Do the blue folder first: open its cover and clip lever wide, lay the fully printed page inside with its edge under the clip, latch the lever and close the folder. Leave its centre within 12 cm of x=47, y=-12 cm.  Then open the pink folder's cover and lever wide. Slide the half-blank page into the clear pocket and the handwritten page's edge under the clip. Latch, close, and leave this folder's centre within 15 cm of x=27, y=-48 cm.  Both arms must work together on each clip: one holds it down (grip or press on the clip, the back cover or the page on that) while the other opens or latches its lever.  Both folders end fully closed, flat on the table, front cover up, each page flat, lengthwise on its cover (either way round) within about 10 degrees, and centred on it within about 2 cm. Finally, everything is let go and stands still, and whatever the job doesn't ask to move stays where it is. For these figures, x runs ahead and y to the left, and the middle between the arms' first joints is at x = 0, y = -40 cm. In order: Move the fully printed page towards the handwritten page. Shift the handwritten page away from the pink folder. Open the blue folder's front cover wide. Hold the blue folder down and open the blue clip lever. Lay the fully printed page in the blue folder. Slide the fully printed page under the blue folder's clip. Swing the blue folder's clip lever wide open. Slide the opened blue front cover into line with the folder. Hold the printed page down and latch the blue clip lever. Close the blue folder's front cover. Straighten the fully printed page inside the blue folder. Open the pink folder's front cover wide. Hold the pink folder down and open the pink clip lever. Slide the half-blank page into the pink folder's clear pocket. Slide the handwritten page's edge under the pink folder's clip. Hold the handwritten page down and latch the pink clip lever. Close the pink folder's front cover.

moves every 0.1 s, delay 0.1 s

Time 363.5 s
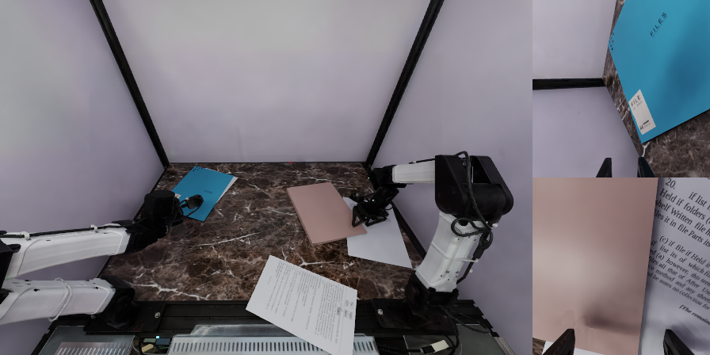C541 R594666370472596492594529518064 L414636380480543588525589462018

hold
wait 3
R500493500 L489509505498502502526
R500485500 L478517511497503505526
R500479500 L470523515496505506516
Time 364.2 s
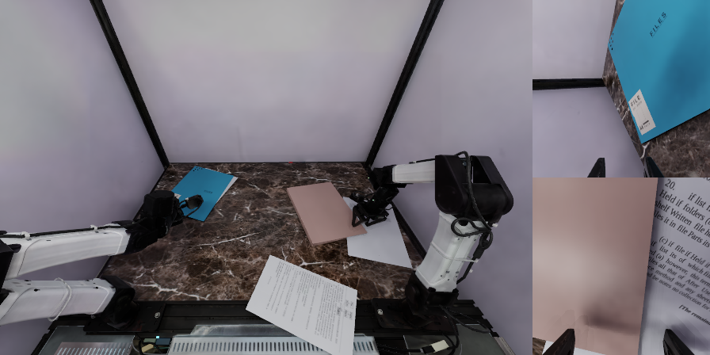C541 R594665371472596492594529518064 L413637380480543588525589462035

R495475498501499500495 L471526519496508507526
R491472496501498500495 L476522521498512507525
R487469495502497500500 L479518523500513507516
R474471497505494499500 L482516523501513506518
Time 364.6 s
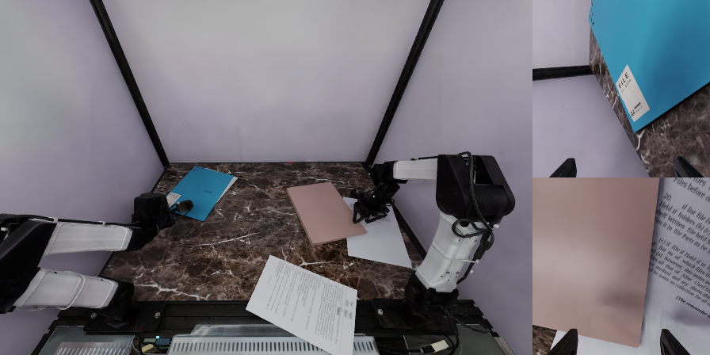C541 R594661372472596492594529519060 L399648383476549584519587455067

R463476496506492499500 L486513524503513506518
R457481495507491499500 L488511523503513505512
R455484495507491499495 L495508521505511504500
R457487496508491499495 L500505519507509503500
